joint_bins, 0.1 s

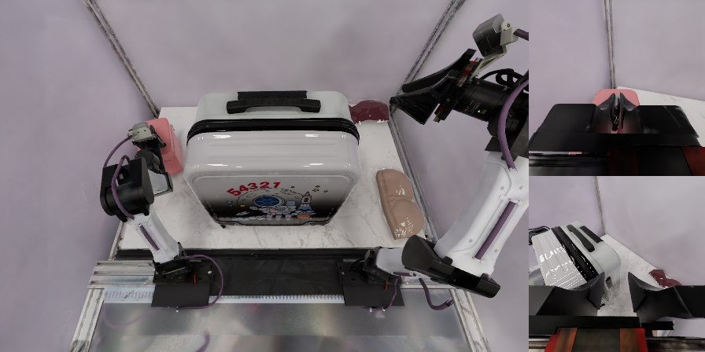R joints -26 80 121 -60 -73 -16, 276 -257 516, 66 75 -9, 75 -66 -2, 48. L joints 18 113 43 86 -1 1, 480 466 189, 91 32 27, 33 -94 0, 10. Camera -113 13 856, 50 3 -87, 1 -100 -3

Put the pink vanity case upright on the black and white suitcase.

128 128 128 128 128 128 146 128 117 127 117 128 128 0
